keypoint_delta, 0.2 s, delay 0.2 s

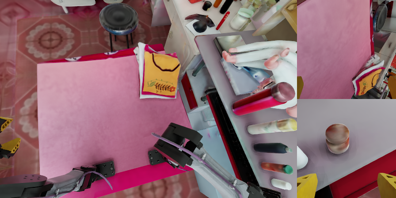R 502 517 -213, 86 48 -17, -20 1 -98, 66. L -449 572 49, 22 65 73, 11 -75 65, 93. Camera 776, 10 94 32, 99 -11 0

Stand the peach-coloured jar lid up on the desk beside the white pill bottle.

R491474511504499485497481478 L500500500
